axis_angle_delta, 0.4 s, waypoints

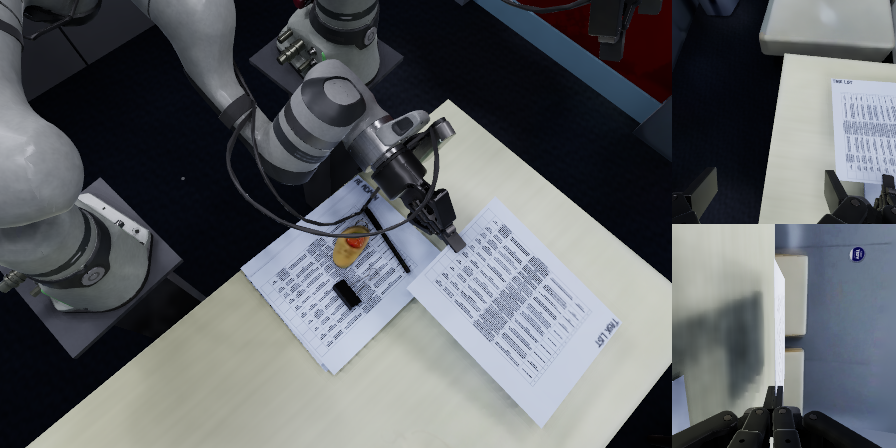R 413 106 101, 97 -14 -19, 19 0 98, 2. L 414 330 359, 48 1 -88, 2 -100 -1, 88. Camera 426 -185 755, -25 27 -93, 73 68 0

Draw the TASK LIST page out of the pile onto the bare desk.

right position: 6.2 3.0 -2.7; rotation: 0.00 1.00 -0.03 2.5; gripper: 0.0
left position: -0.7 2.4 0.2; rotation: 0.27 0.65 -0.71 0.4
